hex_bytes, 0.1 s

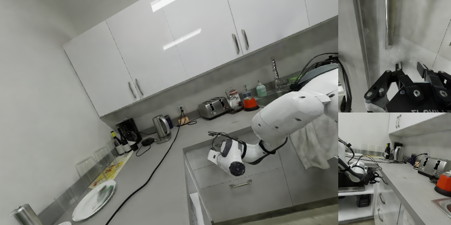R 145 545 752, -5 34 94, 3 94 -34, 39. Camera 413, -6 14 99, 93 38 0

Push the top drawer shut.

800800800800800800865
